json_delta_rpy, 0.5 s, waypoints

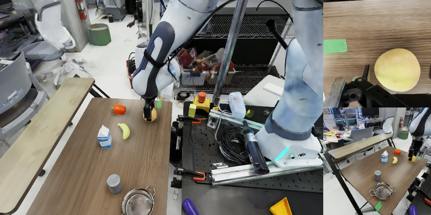R 496 -140 15, -1 -1 -100, -2 100 -1, 88. Camera 361 471 626, 10 -73 -67, -99 -13 0

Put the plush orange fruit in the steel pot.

{"arm": {"position": {"x": 5.1, "y": -2.6, "z": -3.0}, "rotation": {"roll": 0.4, "pitch": -0.4, "yaw": -0.7}}}
